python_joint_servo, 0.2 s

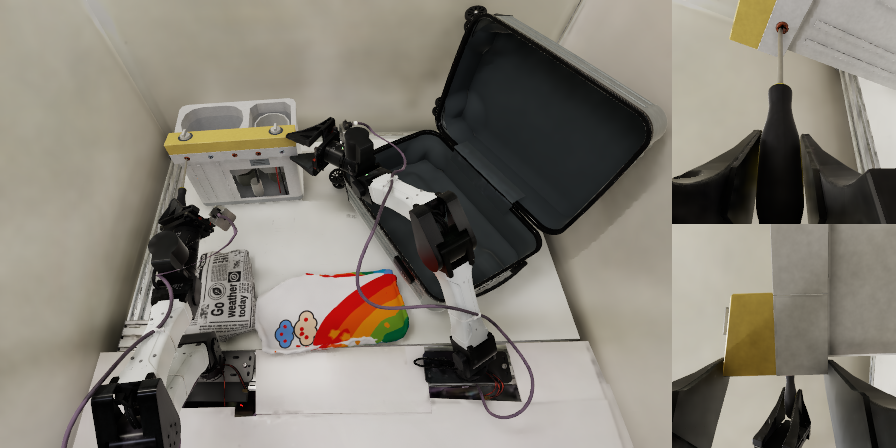R joints 31 129 98 28 -24 90, 499 111 251, 57 82 -4, -4 -2 -100, 70. L joints 7 48 19 27 0 65, 322 375 235, 99 11 -2, 3 -43 -90, 27. Camera -174 -17 949, 53 2 -85, 1 -100 -2
right.servo_j([0.534, 2.253, 1.717, 0.491, -0.421, 1.579])
right.gripper.move(0.070)
left.servo_j([0.114, 0.830, 0.329, 0.473, 0.006, 1.130])
left.gripper.move(0.027)

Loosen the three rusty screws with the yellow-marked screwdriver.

right.servo_j([0.525, 2.254, 1.715, 0.504, -0.430, 1.572])
right.gripper.move(0.029)
left.servo_j([0.117, 0.823, 0.306, 0.488, 0.009, 1.130])
left.gripper.move(0.000)
